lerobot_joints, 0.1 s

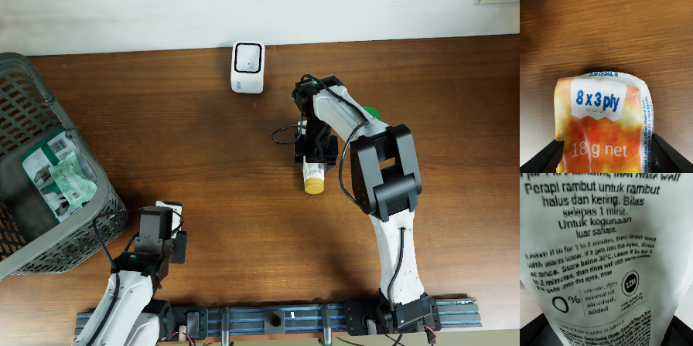R joints 17 136 106 -77 -7 24, 359 -112 23, -32 2 -95, -6 -100 0, 55. L joints -7 57 14 -25 -9 3, 192 251 21, 39 10 -92, -11 -98 -15, 52. Camera 21 16 906, 35 1 -94, -3 -100 -2
{"right_j1.pos": 17.3, "right_j2.pos": 136.3, "right_j3.pos": 105.9, "right_j4.pos": -77.3, "right_j5.pos": -6.5, "right_j6.pos": 24.0, "right_grip.pos": 56, "left_j1.pos": -7.1, "left_j2.pos": 56.6, "left_j3.pos": 14.4, "left_j4.pos": -24.8, "left_j5.pos": -8.8, "left_j6.pos": 2.5, "left_grip.pos": 53}

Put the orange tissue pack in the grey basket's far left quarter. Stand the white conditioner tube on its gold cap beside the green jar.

{"right_j1.pos": 17.3, "right_j2.pos": 136.3, "right_j3.pos": 105.9, "right_j4.pos": -77.3, "right_j5.pos": -6.5, "right_j6.pos": 24.0, "right_grip.pos": 15, "left_j1.pos": -8.0, "left_j2.pos": 49.3, "left_j3.pos": 19.1, "left_j4.pos": -36.3, "left_j5.pos": -9.0, "left_j6.pos": 1.3, "left_grip.pos": 12}
